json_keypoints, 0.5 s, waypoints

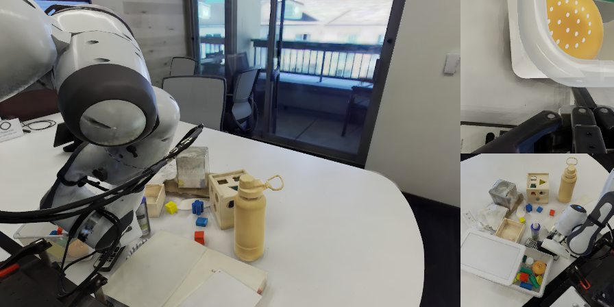R 375 134 25, 0 56 -83, 84 45 31, 0. Camera 7 -536 648, 78 45 -44, 50 -87 -1
{"arm": {"points": [375.0, 66.8, 124.0, 366.8, 129.8, 21.7, 383.6, 138.9, 27.9]}}

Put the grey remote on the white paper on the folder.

{"arm": {"points": [381.5, 35.9, 128.4, 372.9, 98.9, 26.1, 389.6, 108.0, 32.3]}}
